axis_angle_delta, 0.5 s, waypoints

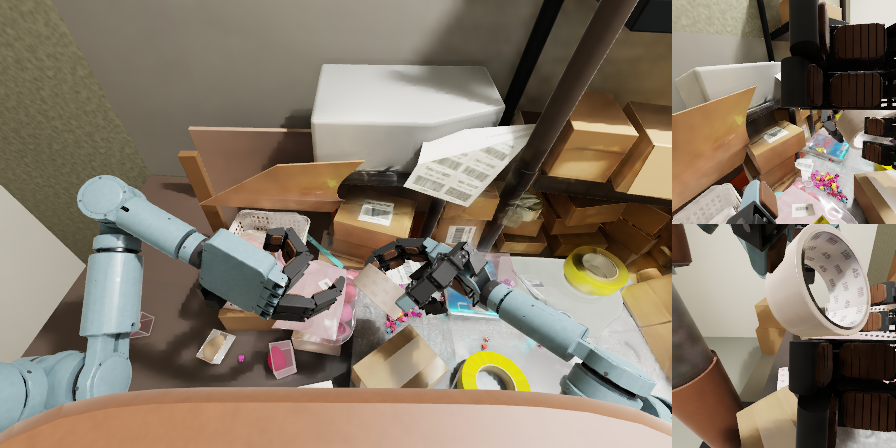R 324 -82 295, -53 80 -28, -71 -24 66, 87, tips -68 -59 116, -101 -165 116, -73 -170 114, -14 -82 62, 5 -92 53. L 362 80 320, 89 -35 -30, -35 -93 4, 107, tips -78 60 117, -101 179 109, -77 191 106, -12 82 61, 8 92 53. Base. Camera 61 2 757, 66 1 -75, 1 -100 -1

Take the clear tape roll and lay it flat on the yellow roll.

right position: 2.5 0.8 1.9; rotation: 0.77 0.63 -0.02 31.6; gripper: 3.5; thumb: -0.1 0.0 0.0; index: 0.0 0.0 0.0; middle: 0.0 -0.1 0.0; little: 0.0 0.0 0.0
left position: -3.1 -7.0 2.2; rotation: -0.08 -0.62 -0.78 30.6; gripper: 11.0; thumb: 0.0 0.0 0.0; index: 0.0 0.1 0.0; middle: 0.0 0.1 0.0; ring: 0.0 0.0 0.0; little: 0.0 0.0 0.0
base: 0.0 0.0 0.0
